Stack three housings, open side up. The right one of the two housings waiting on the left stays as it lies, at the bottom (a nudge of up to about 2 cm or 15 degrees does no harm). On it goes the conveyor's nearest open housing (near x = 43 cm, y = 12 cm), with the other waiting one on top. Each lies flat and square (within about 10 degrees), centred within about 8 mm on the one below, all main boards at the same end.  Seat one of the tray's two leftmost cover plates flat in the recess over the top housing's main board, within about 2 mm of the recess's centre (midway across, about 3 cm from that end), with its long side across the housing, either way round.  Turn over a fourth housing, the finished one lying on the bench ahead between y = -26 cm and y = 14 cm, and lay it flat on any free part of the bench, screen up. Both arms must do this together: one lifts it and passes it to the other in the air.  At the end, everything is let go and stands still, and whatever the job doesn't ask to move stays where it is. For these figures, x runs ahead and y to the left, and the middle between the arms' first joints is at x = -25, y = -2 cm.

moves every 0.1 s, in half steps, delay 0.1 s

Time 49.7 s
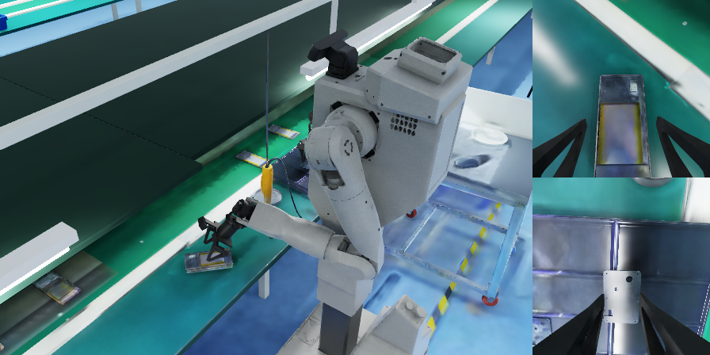C534 R546805732483596479418498558044e656749704 L448810596436576488482500598089e580776557

R441470515504502504500
R436480506
R423490489e436510526
R441484493e458498524
R442478503502500504500
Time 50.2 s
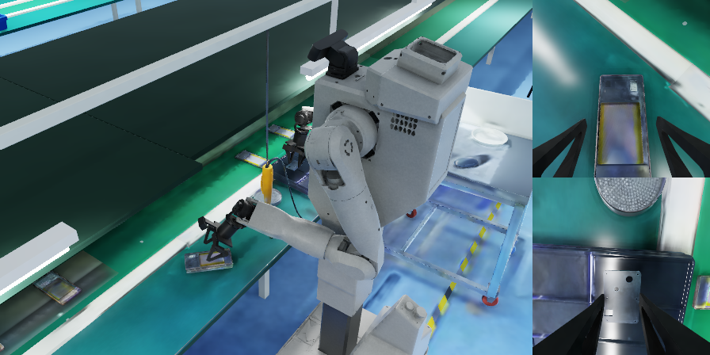C534 R531803728482596479418498557044e644752708 L448810596436576488482500598089e580776557

R437478510504500502500
R425488493
R441486487e453500518
R443486491500498504500e456496520
R442488499
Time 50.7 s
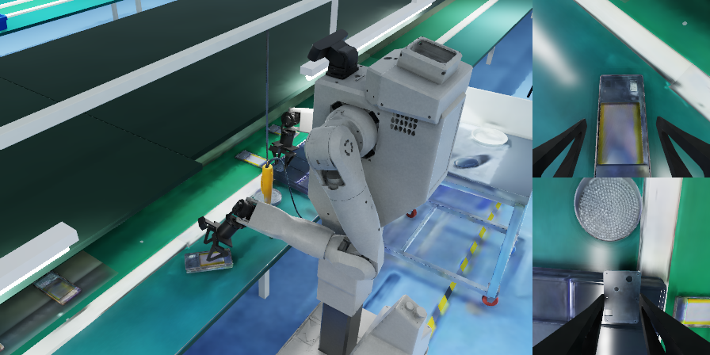C534 R517803724482596479417497556044e631754711 L448810596436576488482500598089e580776557

R429490496502498500500
R441484493
R442488485500496502500e451496514
R440494483e447494515
R432498484502496500500
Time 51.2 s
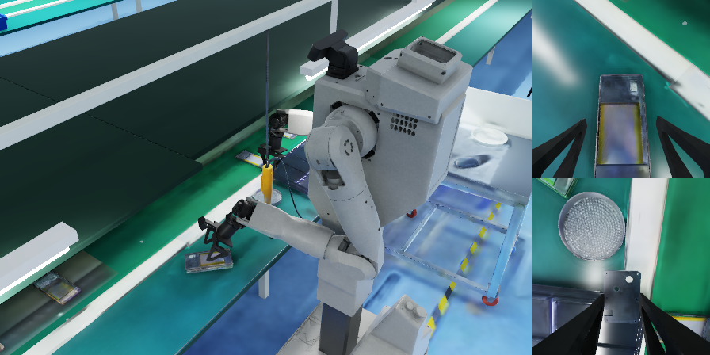C534 R504804721484596479415498553044e619755712 L448810596436576488482500598089e580776557

R445482495
R443486489500498502500
R440498481500496500500
R432506476502494500500e432496504
R448496475e453490508
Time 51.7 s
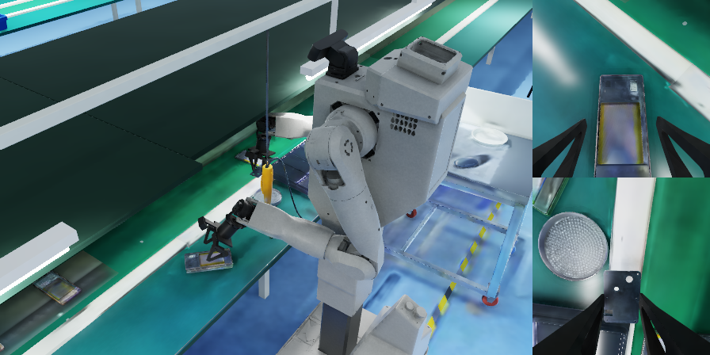C534 R491806716485597479414498551044e607756712 L448810596436576488482500598089e580776557

R446486485500496502500
R441490491500496502500
R432500480502494500500
R449498472
R449498470498494502500
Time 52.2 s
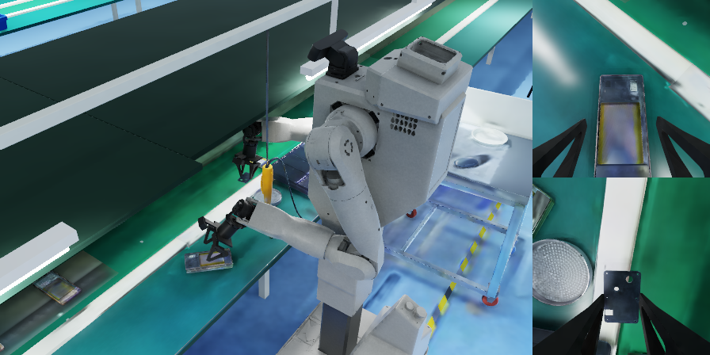C534 R478808709487597478411498546044e593756711 L448810596436576488482500598089e580776557

R444500477498494500500e444488497
R434504478500494500500e431484496
R446490483
R444488477500496504500
R441500473500494500500
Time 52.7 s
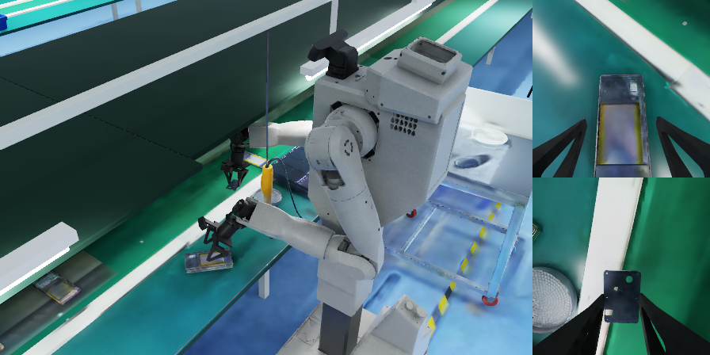C534 R466810701488596476409499541044e580755707 L448810596436576488482500598089e580776557

R433506470500492498500
R449496472500494502500
R448492475500494502500
R444500477500494500500e440482481
R434506478500494500500
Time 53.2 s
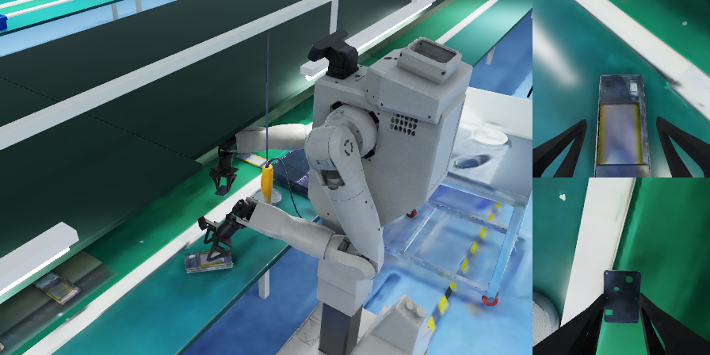C534 R456812694490596475407500536044e569755702 L448810596436576488482500598089e580776557

R448492477
R452496474498494502500
R456510480
R459516488500498498500
R473506488
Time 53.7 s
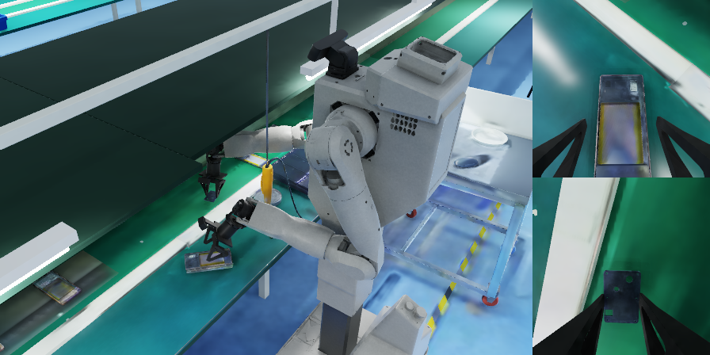C534 R444817689492596475405501532044e556751696 L448810596436576488482500598089e580776557

R483506493
R492512503
R499518510
R501514510
R499510508
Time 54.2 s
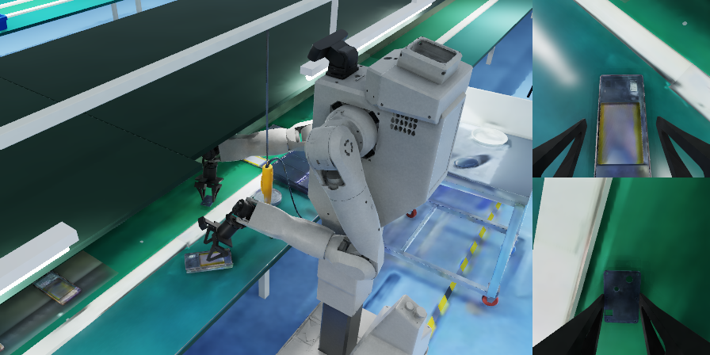C534 R441821687492596475405501531044e551751692 L448810596436576488482500598089e580776557

R498508502
R498510502
R498504504
R499506506
R498506504
